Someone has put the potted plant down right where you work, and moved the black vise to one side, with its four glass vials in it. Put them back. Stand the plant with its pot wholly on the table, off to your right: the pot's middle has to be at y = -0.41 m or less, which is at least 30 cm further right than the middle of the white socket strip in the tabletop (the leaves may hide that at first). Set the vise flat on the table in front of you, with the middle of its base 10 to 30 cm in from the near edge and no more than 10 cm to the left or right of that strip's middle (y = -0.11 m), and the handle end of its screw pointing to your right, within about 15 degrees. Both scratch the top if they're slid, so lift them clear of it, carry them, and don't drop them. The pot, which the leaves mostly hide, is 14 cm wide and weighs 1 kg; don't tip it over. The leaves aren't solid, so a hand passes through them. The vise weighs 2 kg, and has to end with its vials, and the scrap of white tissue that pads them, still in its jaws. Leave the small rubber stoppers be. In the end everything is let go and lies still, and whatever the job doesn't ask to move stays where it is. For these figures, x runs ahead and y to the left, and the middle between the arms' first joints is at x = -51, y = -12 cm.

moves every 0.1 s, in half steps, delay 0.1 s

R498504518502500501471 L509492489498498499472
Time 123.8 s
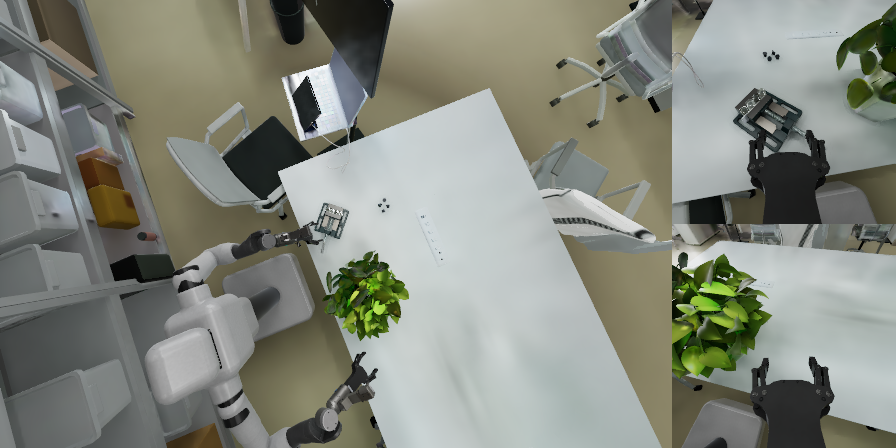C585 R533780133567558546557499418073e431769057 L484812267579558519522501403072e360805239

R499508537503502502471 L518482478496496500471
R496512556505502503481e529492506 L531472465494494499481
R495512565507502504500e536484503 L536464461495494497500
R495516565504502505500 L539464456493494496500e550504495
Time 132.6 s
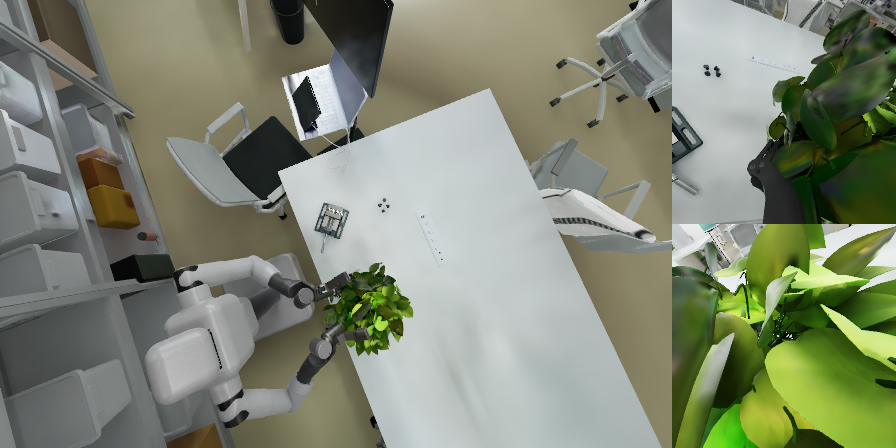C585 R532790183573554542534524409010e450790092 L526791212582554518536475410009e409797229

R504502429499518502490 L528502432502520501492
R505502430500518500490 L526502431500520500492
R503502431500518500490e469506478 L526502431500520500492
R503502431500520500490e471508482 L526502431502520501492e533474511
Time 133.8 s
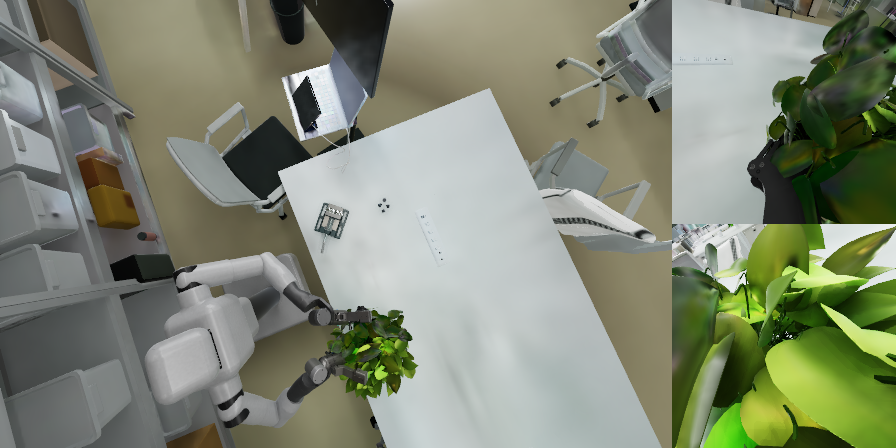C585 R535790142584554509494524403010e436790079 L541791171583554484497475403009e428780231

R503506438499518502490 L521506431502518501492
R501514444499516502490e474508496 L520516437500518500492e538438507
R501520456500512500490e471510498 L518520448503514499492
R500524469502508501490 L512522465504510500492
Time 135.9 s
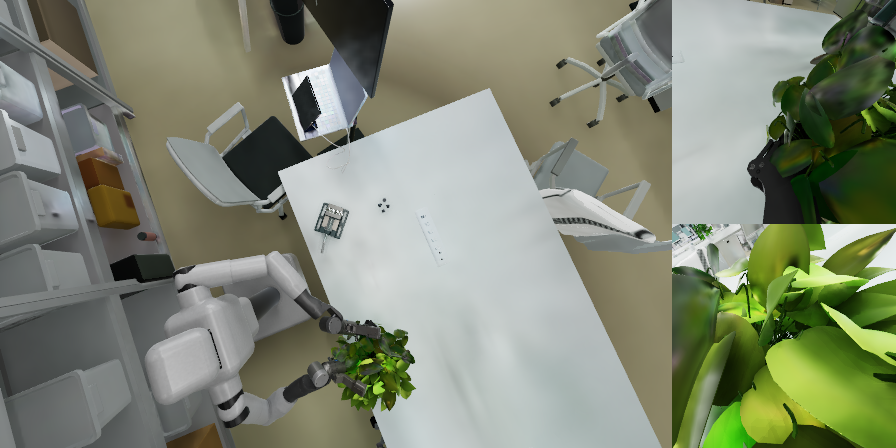C585 R537801125584554495479524405010e425794079 L548802153579554471481476405009e440760231

R497508505 L497510501
R497508505 L499510502
R497508505 L499508502e496510500
R497508505 L498508503e494516499
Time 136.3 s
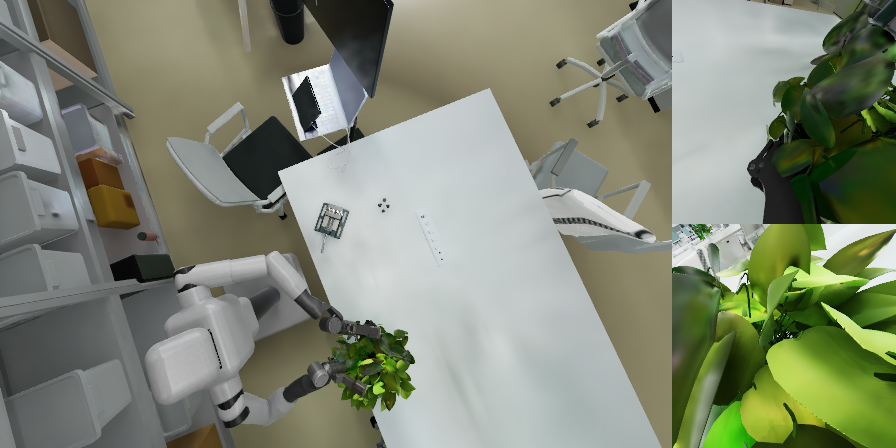C585 R537801125584554495479524405010e425794079 L548802153579554471481476405009e440760231

R497508505 L496510502e494514499
R497508505 L496510502
R497508505 L497508501
R497508505 L499508502
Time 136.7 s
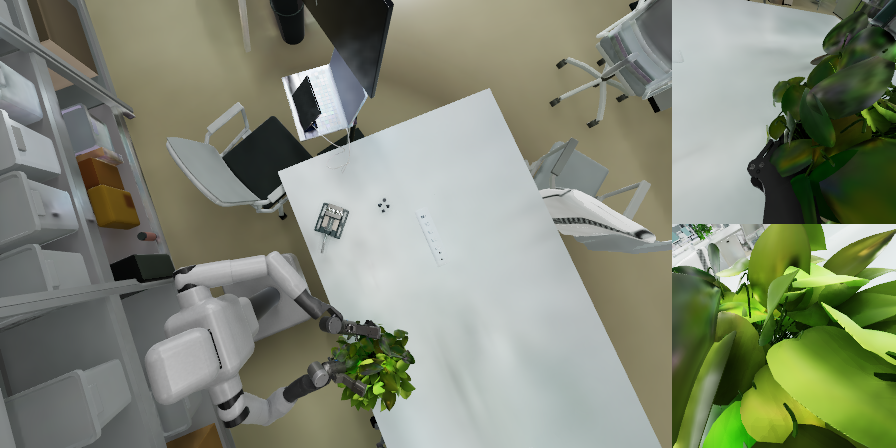C585 R537801125584554495479524405010e425794079 L548802153579553471481476405009e439760231

R497508505 L499508502e496512500
R497508505 L496508502e494520499
R497508505 L496508502e492522498
R497508505 L496508502
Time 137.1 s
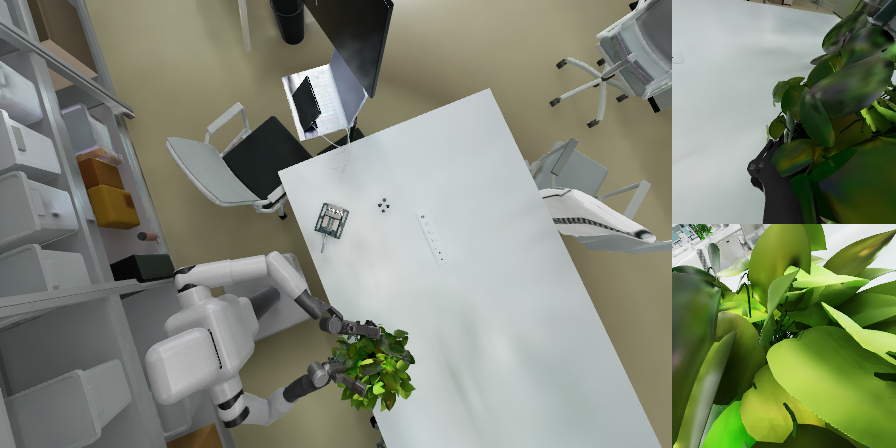C585 R537801125584554495479524405010e425794079 L548802153579553471481476405009e440760231

R498508503 L497508501
R498508503 L497508501
R498508503 L499508502e496512500
R497508505 L497508501e494516499
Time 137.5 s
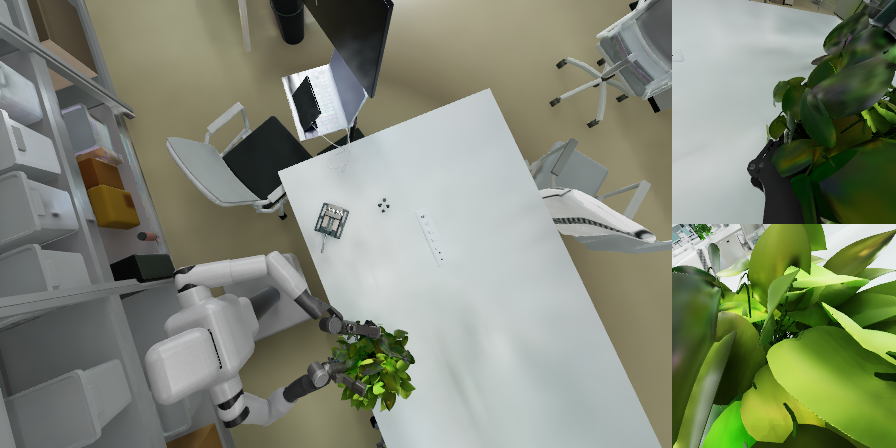C585 R537801125584554495479524405010e425794079 L548802153579554471481476405009e440759231

R497508505 L497508501
R498508503 L497508501
R498508503 L497508501e494516499
R498508503 L497508501e492520498
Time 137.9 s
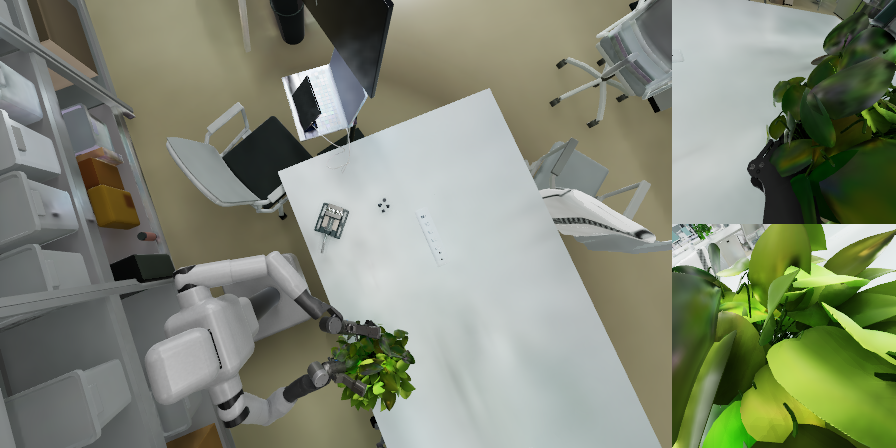C585 R537801125584554495479524405010e425794079 L548802153579554471481476405009e440759231

R498508503 L497508501e492520498
R498508503 L497508501e492520498
R497502505499500502514 L497502501502502501516
R497496505499500502514 L497496501502502501516
R498478503500500500512 L497474501500502500513
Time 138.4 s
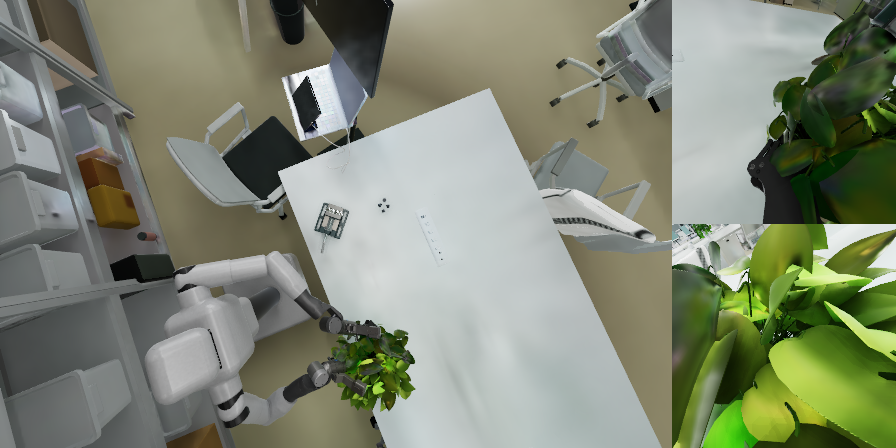C585 R536801126584554495479524405016e425794079 L548802154579554471481476405016e440758232

R500462496 L497454498
R503444480e510508518 L494444517502508501500
R501438472e507508516 L487448537501514506500
R495448455 L486468557502520508500
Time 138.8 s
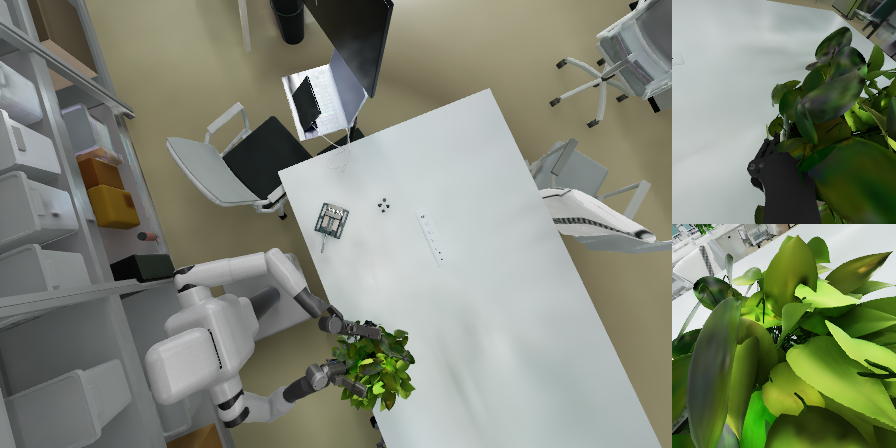C585 R535795126583555496480523405024e427795080 L545796155576557468478475406023e440755236

R490456444 L482486564504524509500
R486466435 L480500570506524509500
R485470432 L479502569506524509500
R485472432 L477504568508524510500
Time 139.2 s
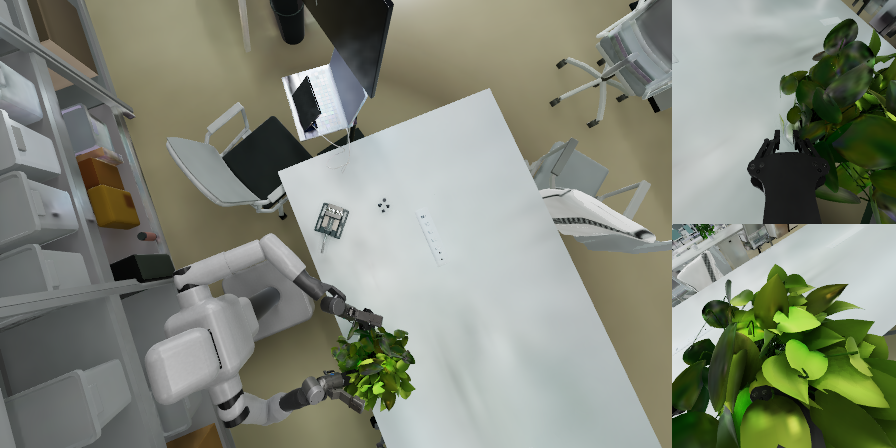C585 R532787118584555497480524405024e424794078 L541795167564563457465474410023e438751249

R484474431 L479504569509524508500
R484474431 L480506570509524508500
R484474431 L481508573509522508500e486484531
R484474431e467478470 L481508573512522507500e489482526
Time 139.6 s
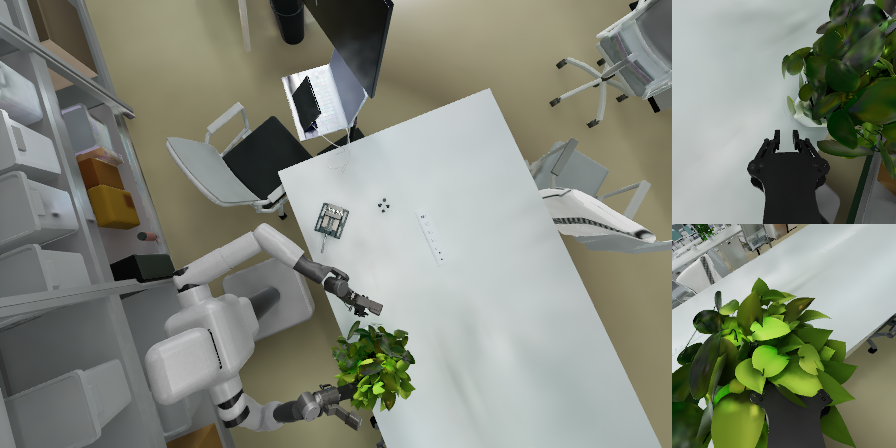C585 R529783107584555497480524405024e417792073 L535797180550570449450475417023e435745257

R484474431e466474467 L479508572511524509500
R483474428 L479508572512524507500
R484472431 L482510576515522507500
R484472431e466474475 L478512573515524507500
